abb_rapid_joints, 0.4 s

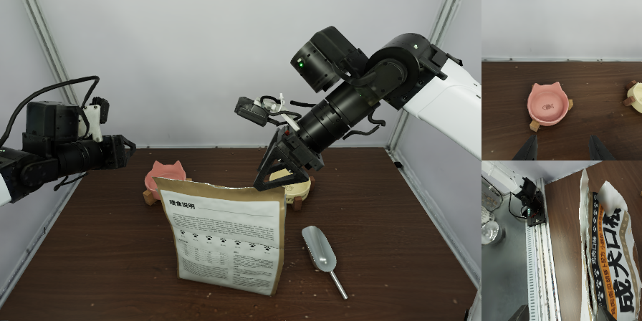R joints 52 103 127 -79 -32 -12, 183 -28 362, -11 70 -70, 94 -16 -31, 57. L joints -19 69 58 -17 -1 -13, 370 275 280, 84 -27 -46, -20 -96 19, 44. Camera -161 9 669, 78 0 -63, -1 -100 0
T_ROB_R: MoveAbsJ [51.5,103.4,127.0,-79.3,-31.9,-12.3], vmax, fine, tool0;
T_ROB_R: g_MoveTo 56.6;
T_ROB_L: MoveAbsJ [-19.4,68.5,58.0,-17.2,-1.4,-13.1], vmax, fine, tool0;
T_ROB_L: g_MoveTo 43.8;

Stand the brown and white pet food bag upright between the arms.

T_ROB_R: MoveAbsJ [50.2,102.1,127.7,-73.5,-28.4,-15.1], vmax, fine, tool0;
T_ROB_R: g_MoveTo 56.4;
T_ROB_L: g_MoveTo 43.6;
